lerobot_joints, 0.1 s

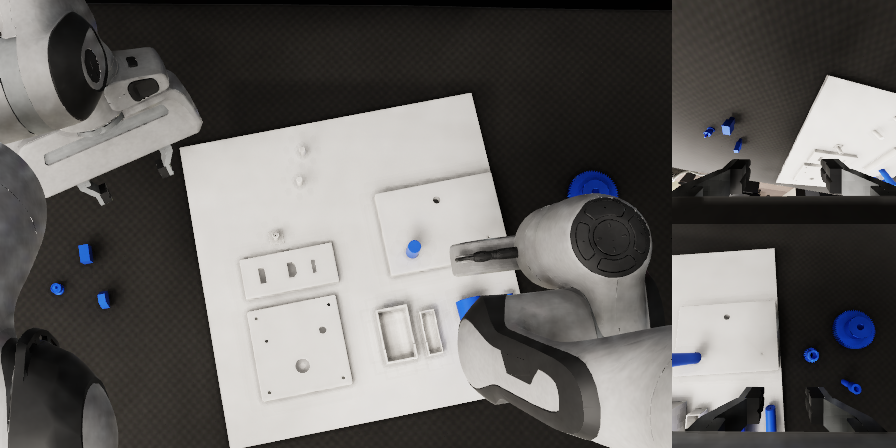R joints 2 17 4 -147 -1 172 45, 471 -191 79, 14 3 -99, 13 -99 -2, 35. L joints 8 38 -3 -97 -10 101 30, 550 269 106, -52 -24 -82, 42 -91 0, 62. Camera 276 35 1121, 21 0 -98, 0 -100 0
{"right_j1.pos": 2.1, "right_j2.pos": 16.6, "right_j3.pos": 4.5, "right_j4.pos": -147.0, "right_j5.pos": -0.9, "right_j6.pos": 171.6, "right_j7.pos": 45.0, "right_grip.pos": 45, "left_j1.pos": 8.3, "left_j2.pos": 38.0, "left_j3.pos": -2.8, "left_j4.pos": -96.8, "left_j5.pos": -9.6, "left_j6.pos": 101.0, "left_j7.pos": 30.5, "left_grip.pos": 80}

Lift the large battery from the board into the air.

{"right_j1.pos": 15.7, "right_j2.pos": 10.3, "right_j3.pos": -1.2, "right_j4.pos": -165.2, "right_j5.pos": 1.2, "right_j6.pos": 192.4, "right_j7.pos": 46.1, "right_grip.pos": 47, "left_j1.pos": 8.3, "left_j2.pos": 38.0, "left_j3.pos": -2.8, "left_j4.pos": -96.8, "left_j5.pos": -9.6, "left_j6.pos": 101.0, "left_j7.pos": 30.5, "left_grip.pos": 80}
